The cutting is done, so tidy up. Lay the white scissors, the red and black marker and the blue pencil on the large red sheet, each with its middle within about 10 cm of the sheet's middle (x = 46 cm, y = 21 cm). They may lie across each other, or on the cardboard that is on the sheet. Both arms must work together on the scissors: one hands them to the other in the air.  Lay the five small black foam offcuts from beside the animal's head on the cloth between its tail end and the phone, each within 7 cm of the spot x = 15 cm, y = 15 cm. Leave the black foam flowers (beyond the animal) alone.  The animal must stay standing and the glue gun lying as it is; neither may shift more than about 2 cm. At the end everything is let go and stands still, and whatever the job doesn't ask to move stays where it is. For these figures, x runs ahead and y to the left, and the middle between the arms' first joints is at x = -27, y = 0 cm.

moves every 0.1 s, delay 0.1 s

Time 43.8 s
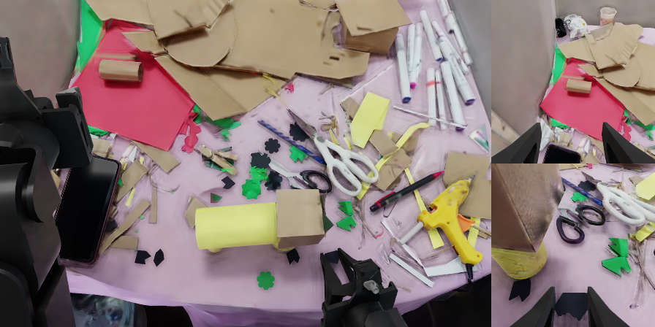C567 R533657277471545585595500533025e596640180 L447603315492550586600500510049e441637220

R455488477501485501500
R443490489502486501500
R435489498503487501500
R428488504503487503500
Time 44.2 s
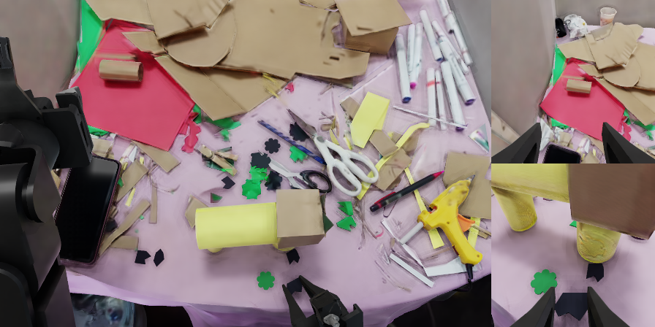C567 R512656269455545577586500551025e592641181 L447603315492550586600500510049e441637220

R432494503502488501500e459513525
R434497501501488500500e458510524
R433497501500488501500
R437497505502489500500
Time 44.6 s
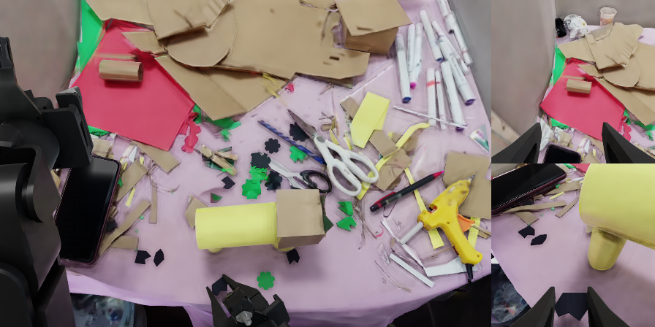C567 R485655269442544568576501564025e576645191 L447603315492550586600500510049e441637220

R440499506502490500500
R454507510501493499500
R468512515501496499500
R485516513
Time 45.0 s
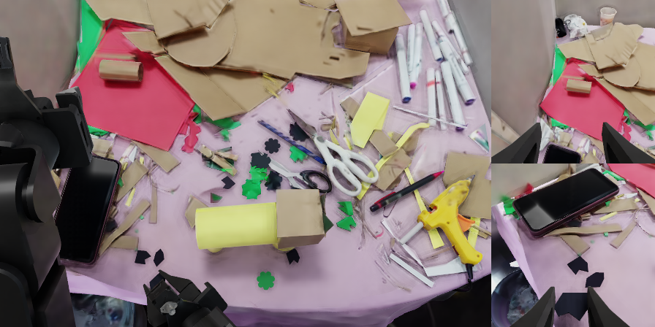C567 R467658272436544563570501571025e564646200 L447603315492550586600500510049e441637220

R492515507
R495507502
R495499501
R495494501
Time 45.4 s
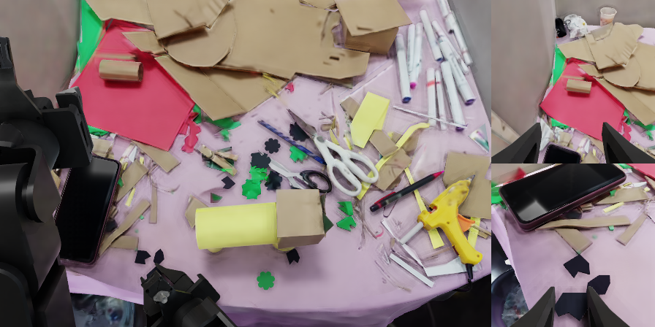C567 R466663273436545562570500571025e562645202 L447603315492550586600500510049e441637220

R495494501
R497494502
R498496501
R499498501
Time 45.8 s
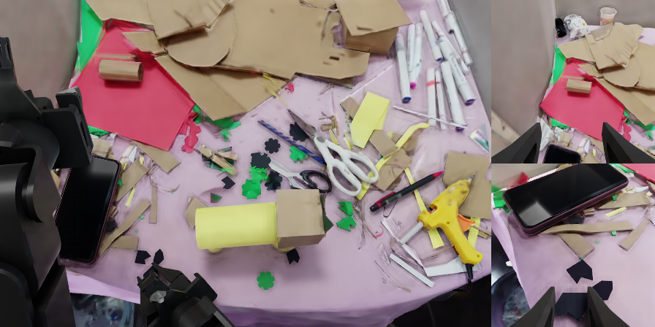C567 R465662274436545562570500572025e562645202 L447603315492550586600500510049e441637220

hold
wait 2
R500499500500500500514
R500499500500500500513
R500499500500500500508
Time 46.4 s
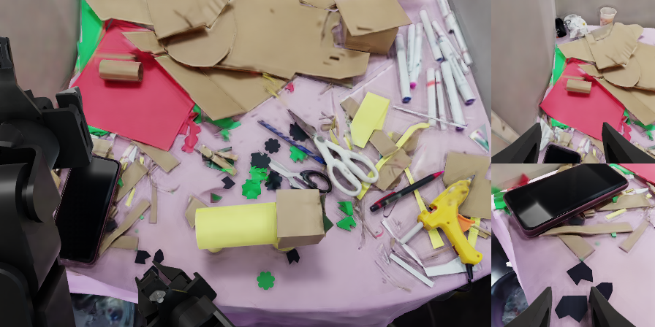C567 R465662274436544562569500572037e562645202 L447603315492550586600500510049e441637220

hold
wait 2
R505489496
R510479492
R529477489502504502500
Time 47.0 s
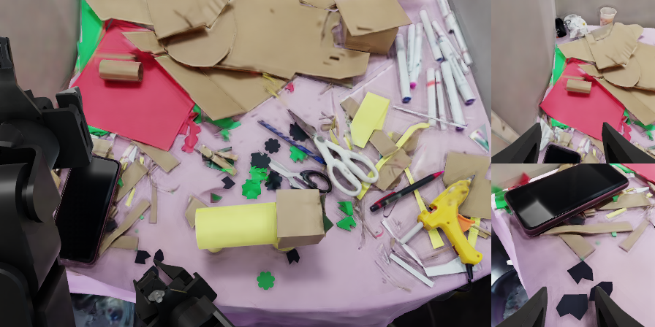C567 R465657273435545562569500572038e564645201 L447603315492550586600500510049e441637220

R550488486501507501500
R568505486498511498500
R573506493499515499500
R573502497500516500500
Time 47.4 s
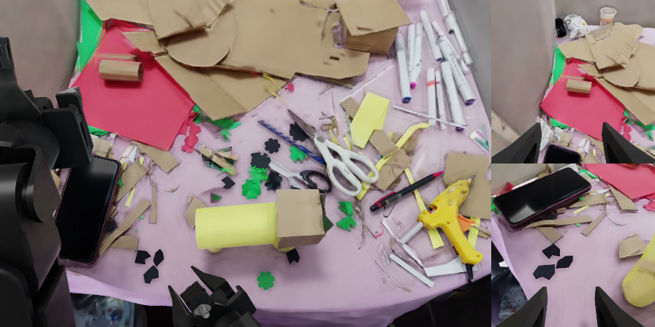C567 R483654271442544569577500564038e573645194 L447603315492550586600500510049e441637220

R573503495500515500500
R572505496499515499500
R571507496498515499500
R551511506499513500500
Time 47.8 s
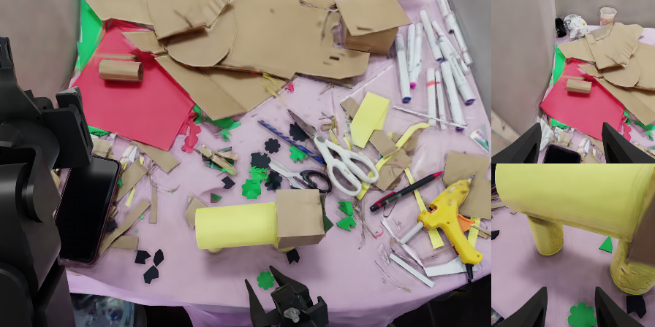C567 R511655272459543580589500546038e586643182 L447603315492550586600500510049e441637220

R535518515499512499500
R516520517498507499500
R504519517498504499500
R502509512e492503505
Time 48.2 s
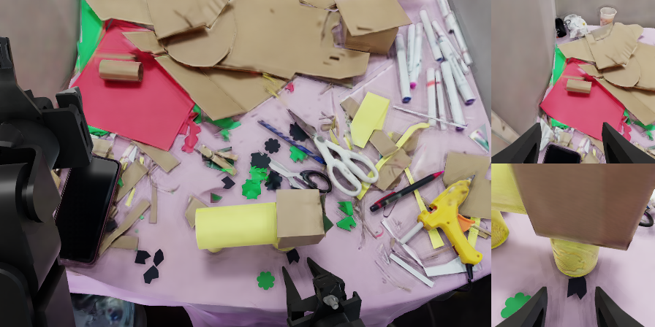C567 R522660278470543585594500534038e588643180 L447603315492550586600500510049e441637220

R503505505
R505505500
R504505499
R504505499
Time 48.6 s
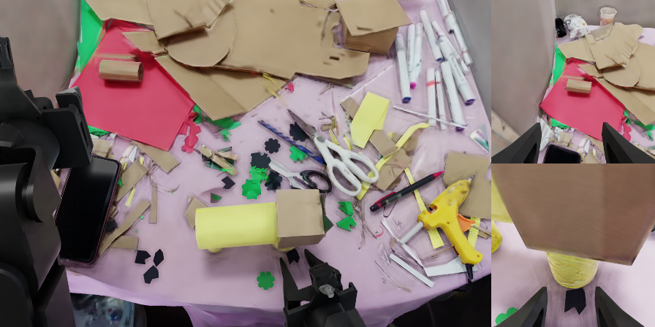C567 R521660280470543585594500533038e586643181 L447603315492550586600500510049e441637220

R504505499
R503505498
R502503499
R501502498
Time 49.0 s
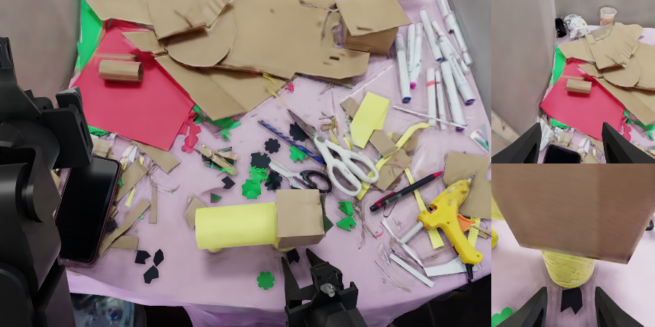C567 R522660280471543585595500532038e586643181 L447603315492550586600500510049e441637220

R501502498
R500502498
R500502498
R500502498
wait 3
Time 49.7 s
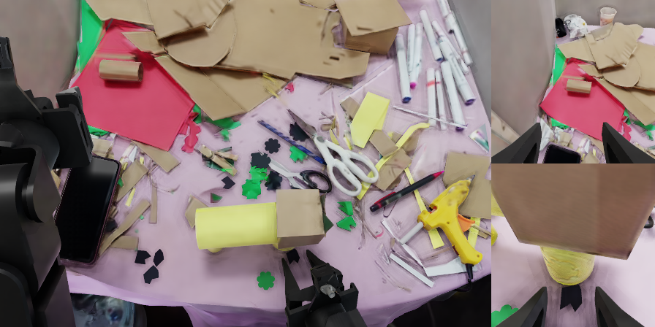C567 R522661280471544585595500532038e586643181 L447603315492550586600500510049e441637220

hold
R500504503500500500495
R499508505500499500495
R499511505
R500509504
R500505504500501500495
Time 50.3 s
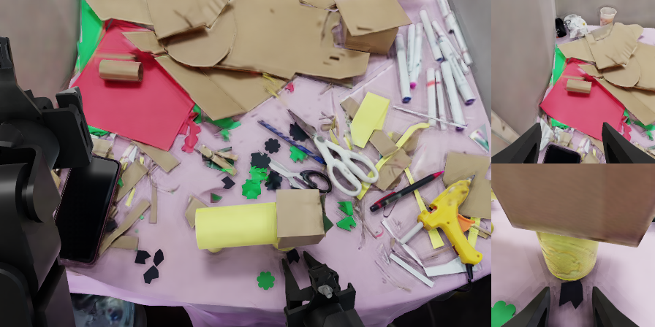C567 R522664280470543585594499533033e586643181 L447603315492550586600500510049e441637220

R500504503499501500495
R500503503499500500495
R501503503499500500495
R501503504499500500495
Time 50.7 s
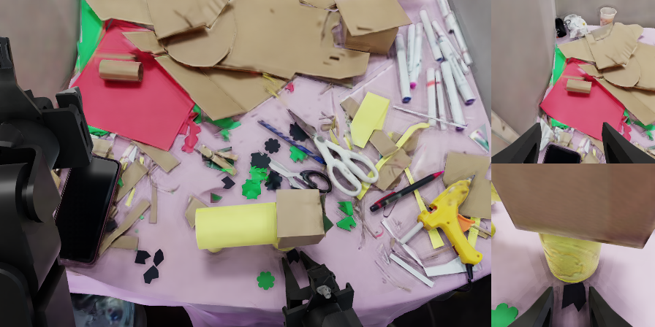C567 R521664280470543585594500533025e586643181 L447603315492550586600500510049e441637220

R502503504499501499495
R503504503499501499495
R503504503499501499495
R504504504499501499495
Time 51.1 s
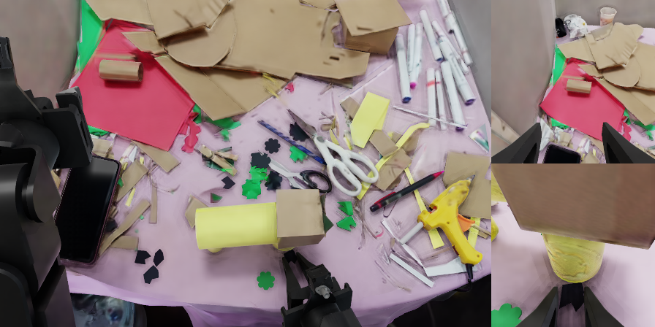C567 R521664280469543585594501533020e586643181 L447603315492550586600500510049e441637220

R504503504500501499495
R504503504499500499495
R504504504499500499495
R503503503499501499495
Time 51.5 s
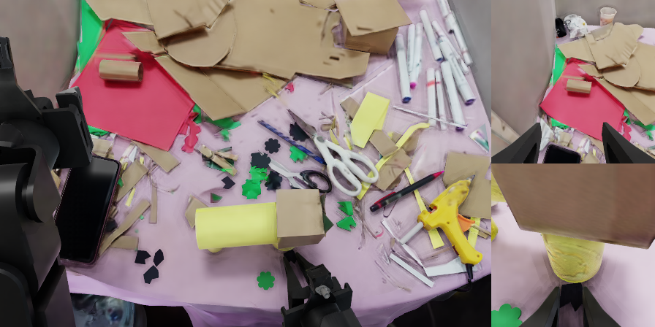C567 R521664280470543585594501533018e586644181 L447603315492550586600500510049e441637220

R502503503499501499507
R503503503
R503503503
R503503503
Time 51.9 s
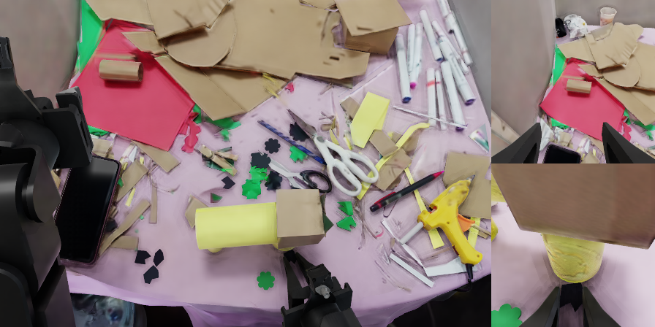C567 R521664280470543585594501533018e586643181 L447603315492550586600500510049e441637220

R503503503
R503504503
R503504503
R504503503
R504497500 L512507497497504500509
R505489497 L523514494495507500509
R502482490501497500500 L532518492494509500513
R499477483502493501500 L534522491493509500509
R488478477502488500500 L533520491494509500513
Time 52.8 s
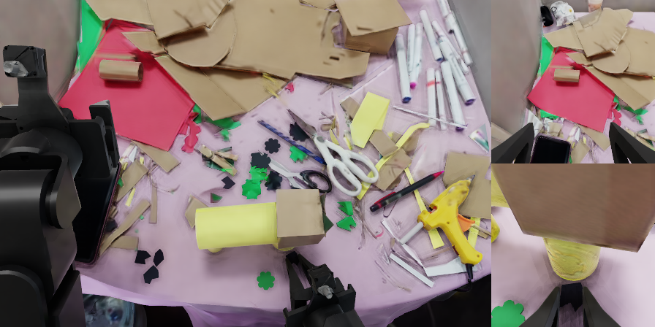C567 R522661277468545583593500535018e587643180 L456609313499556583600502500064e443638218

R476479476502484501500 L532519491494509499509
R454483484502483502500 L532520491494509500513
R442487493502485501500 L532520491494509500510e501502496
R431486502503485501500 L533522491493509499513e500501497
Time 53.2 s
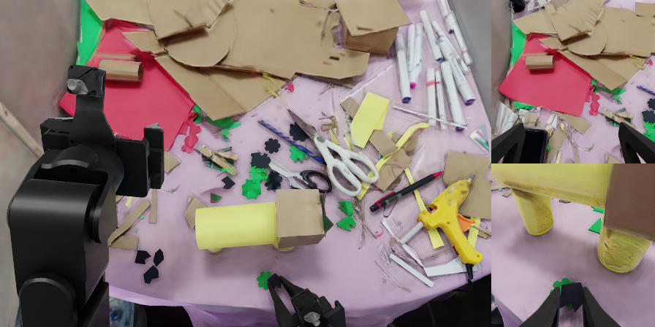C567 R508658269452546574584500555018e588642183 L469615310510562578599500488080e445639217

R428486505503485502500 L530524492493508501509
R435493506502486501500 L517517495495505501505
R441498507501488500500 L507510497497502500500
R455506513501493500500e468502524 L503504499
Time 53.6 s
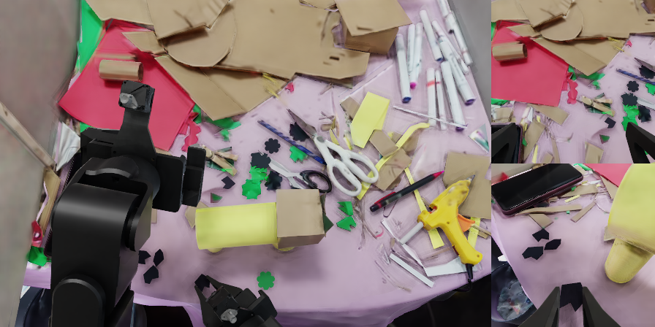C567 R484656269439544565573500568018e577645192 L475620308514566574598501481088e445639216

R467511516501497500500e472501519 L502504499e492498502
R482516512 L502504499e490497502
R491513510 L500503500
R495504506 L497502501
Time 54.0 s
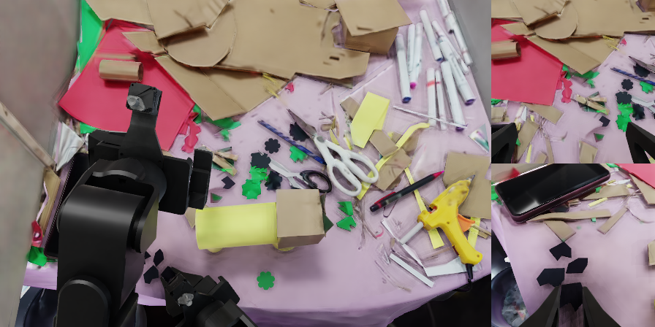C567 R474662273436545563570501571018e568646198 L477621308516566573598499480088e444639216

R495497503 L498501501
R495494503
R496494503
R496494503
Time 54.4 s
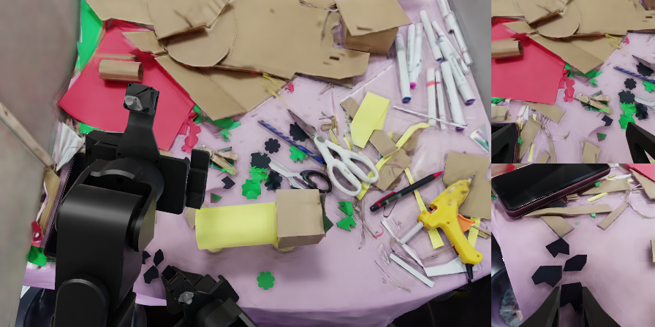C567 R473664273437545563571501571018e567646199 L476621308515567573598500480088e444639216

R496494503
R496494502
R497495501
R499497501
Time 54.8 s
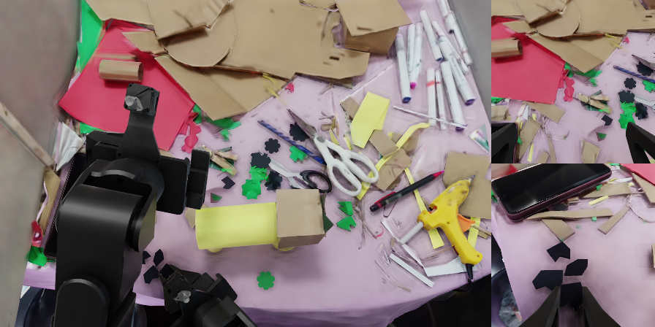C567 R472663274436545563570500571018e567645199 L476621308515567573598500480088e443639216

R500497501
R500498501
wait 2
R500499500501500500514
R500499500500500500513
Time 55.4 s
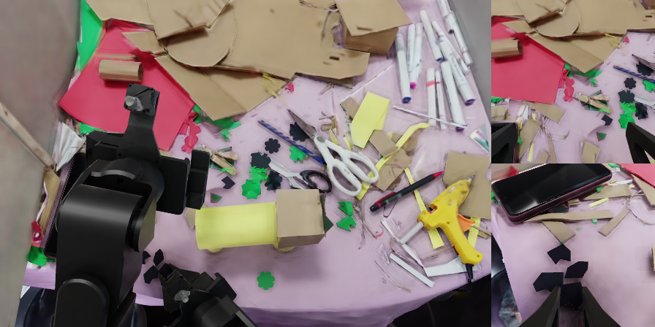C567 R472663274436544563570500571022e567645200 L476621308515567573598500480088e443639216

R500500500500500500508
hold
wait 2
R504489497
R508478494
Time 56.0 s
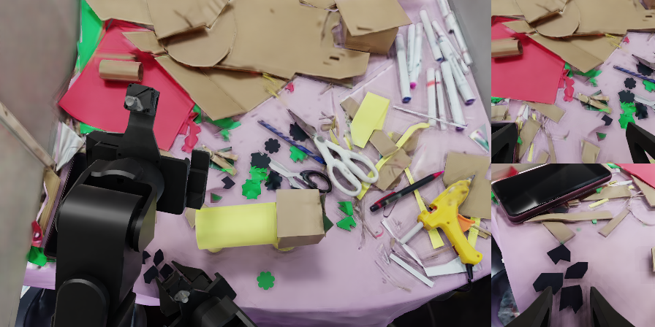C567 R472662274436545563570499571030e568645199 L476621308515567573598500480088e443639217

R522469489 L511511509495507500489
R537474485500502501500 L521522519491514500489
R557488488498508499500 L520526527490515501482
R564495491497512500500 L520527527489515501489e488479532
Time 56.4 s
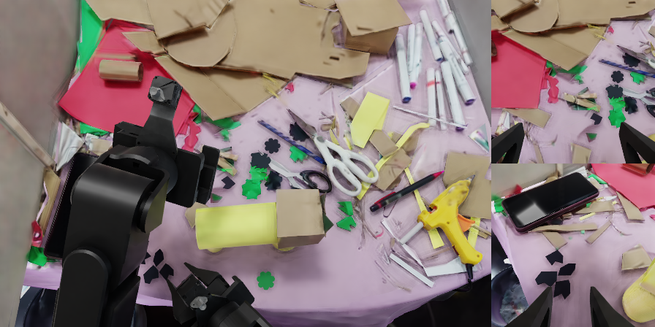C567 R484651271439545565572499569030e576645196 L484628313529573562593495463071e442635222

R568497494497514499500 L518528523489515502483e487477531
R569497495497514498500 L515528520490516504489
R567496495497514499500 L512527515491515504485
R569496495497514498500 L511527511492515505491
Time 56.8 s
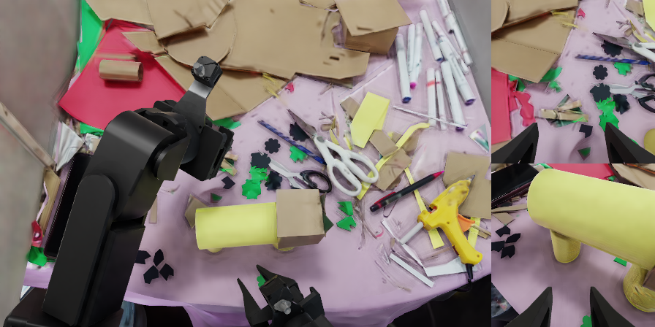C567 R510649272453548574585500553030e588642185 L493638320540581543581491442049e438627233

R565496499495514499500 L507525506493516506494
R562494503493515499500e518492480 L504523502494516507500e490477522
R552489517490516501500e503499500 L501521497496516508500e487479518
R544486526488517503500 L496521493498517511500
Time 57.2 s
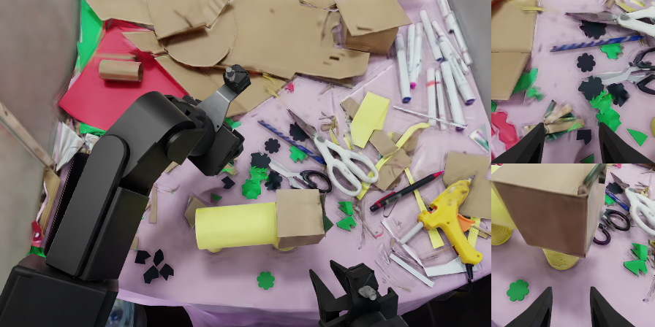C567 R534649274470559575594505533030e594640183 L496647320541587526564492424044e436620241

R535478543488519504500 L498519490499518509500
R526474553486521507500 L499517488499518509500
R524485548488523505500 L497516488499517509500
R530496540490525501500 L498515489500517509500
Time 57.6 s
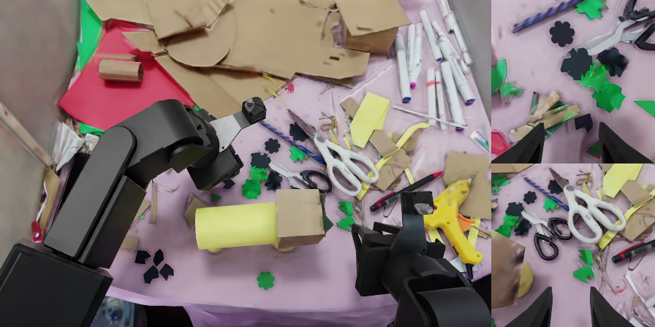C567 R547639292489571569599514502030e587641198 L496655314536592514541498409044e433615245

R531512524490527500505 L498509495500509505500e495487509
R533517518493529497505 L499501501e494489507
R531521513493529497507 L496497503
R532523512493530496505 L499497503
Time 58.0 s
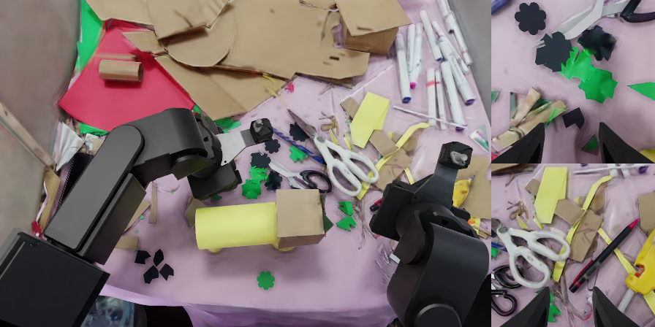C567 R561642300520577561591509459036e577641210 L495658312533594510534499406044e431612247

R532522512494530496506 L502497501
R532524511493530496500e465497522 L502497501
R519519506494517498500e475498512 L502497502
R501515501496504503500 L502497501e498495504
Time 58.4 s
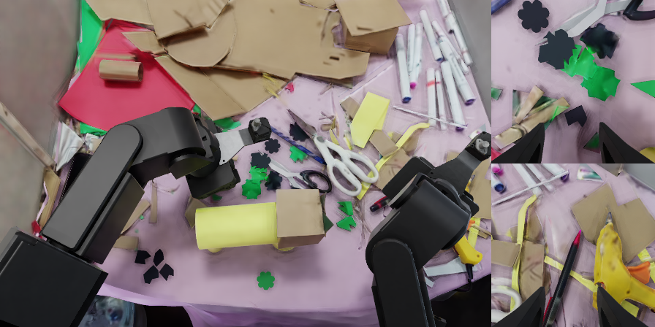C567 R573648305544578544570501428041e568640217 L495658312533594511534499406044e431612247

R502507497 L502498501e498495503
R502505497
R503505496 L498500500
R503505496
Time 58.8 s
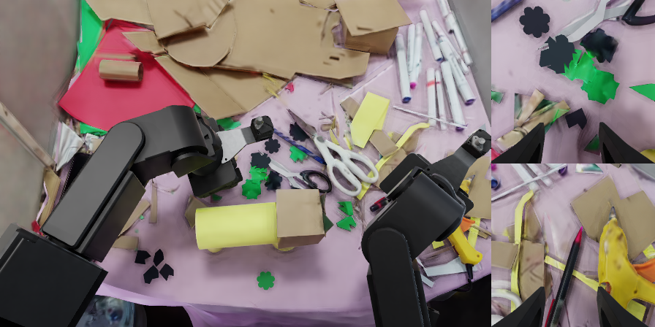C567 R572648305544578544570501428041e565640218 L496658312533594511533499406044e431611248

R503504497
R501504497
R501504497
R501503498
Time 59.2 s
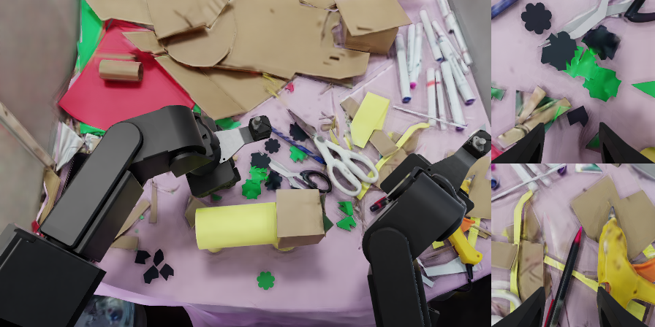C567 R573649305544579544570501428041e565640218 L495658312533594511534499406044e431611248

R501502498
hold
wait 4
L499502500500500503500e506504499
L498506498498500508500e517513496
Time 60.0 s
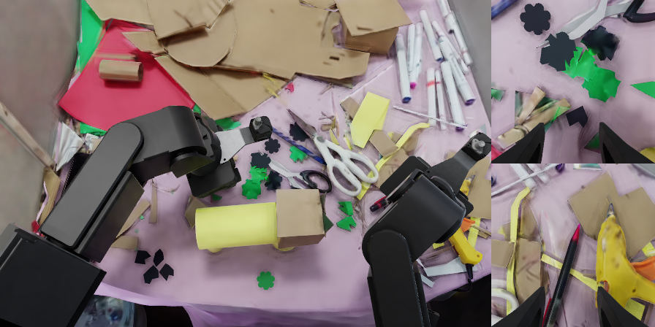C567 R573649304544579543570501428041e565640217 L494658312529595511533501406044e432612247

L501509496496498509500e529521492
L512512491494498504500e530521491
L513512489494499499500e518513494
L504507495497499499500
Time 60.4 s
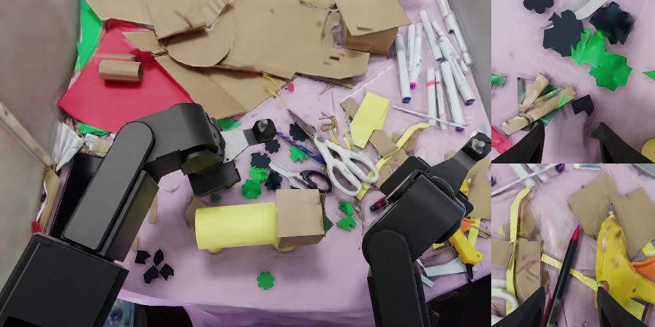C567 R573649304544579543570501428041e565640217 L494659312520598509534501406044e438616246

L502504498
L501505498
L501505498
L501505498
L501504498
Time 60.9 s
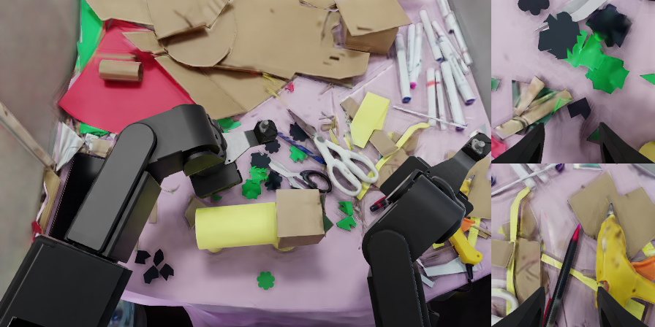C567 R573649304544579543570501428041e565640217 L493660312519598508535501406044e439616246

L502503498
L503502498
L503501499
L503500499
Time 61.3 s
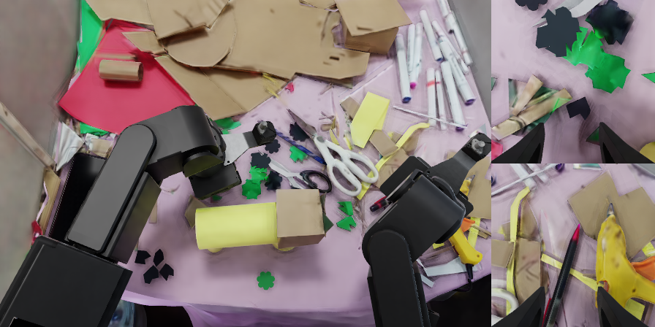C567 R573649304544579543570501428041e565640217 L493661311520598507535500406044e439617245

hold
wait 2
L502502498500500501487
L503504497499500502487
L504505497499501502492
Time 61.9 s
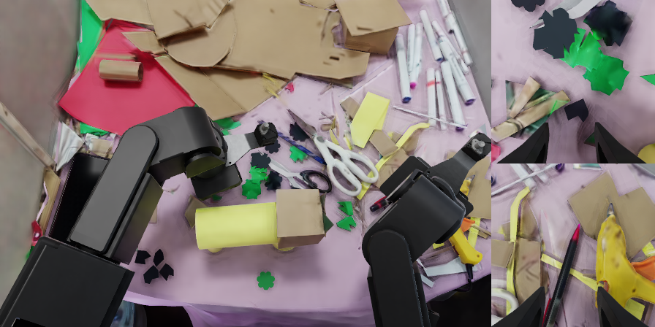C567 R573649304544579543570501428041e565640217 L494661311518598507535500406030e439617245

L502505499e496492506
L500507500e493490507
L493507501500501504500
L486504507501498504500
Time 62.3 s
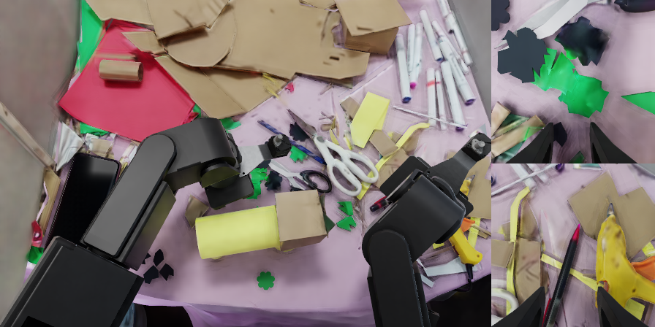C567 R573649304544579543570501428041e565640217 L498664308519598505533498406029e440616246

L488505505
L489505503e491492504
L489504502e491492504
L487505501
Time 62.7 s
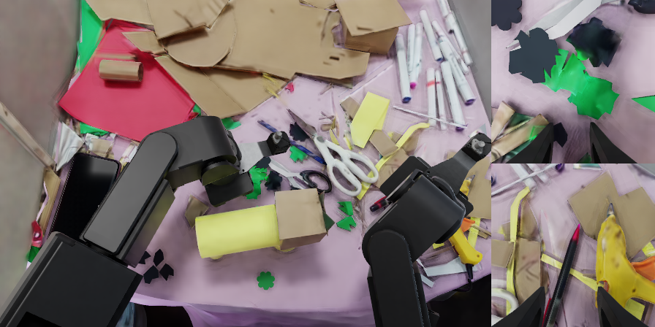C567 R573649304544579543570501428041e565640217 L498665310518598506534500406029e440615247

L489502502
L490502502
L490502502
L490502502
